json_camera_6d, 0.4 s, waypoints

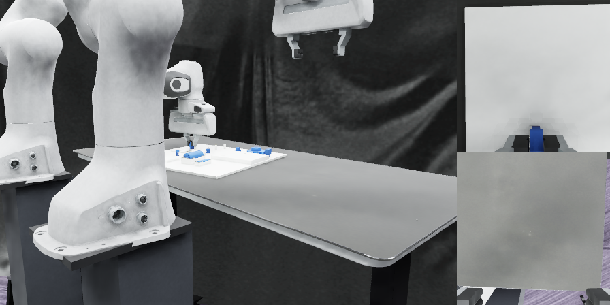R 172 -196 727, 1 98 18, 70 12 -70, 78. L -133 -34 1355, 0 98 19, 80 11 -59, 10. Camera 235, 0 -98 -18
{"right": {"position": [0.172, -0.196, 0.727], "rotation": [0.712, -0.128, 0.690, 0.702, 0.122, -0.701], "gripper": 0.078}, "left": {"position": [-0.133, -0.034, 1.355], "rotation": [0.596, -0.151, 0.788, 0.803, 0.107, -0.587], "gripper": 0.010}}

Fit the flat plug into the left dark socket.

{"right": {"position": [0.172, -0.196, 0.727], "rotation": [0.712, -0.128, 0.690, 0.702, 0.122, -0.701], "gripper": 0.078}, "left": {"position": [-0.135, -0.045, 1.352], "rotation": [0.596, -0.145, 0.790, 0.803, 0.102, -0.587], "gripper": 0.000}}
